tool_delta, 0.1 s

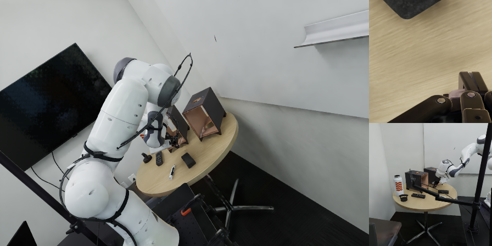R -379 509 1094, 12 90 42, -96 0 27, 4. Camera 579, -22 34 92, 84 54 0

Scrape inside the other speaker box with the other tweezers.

R506501524500502500496
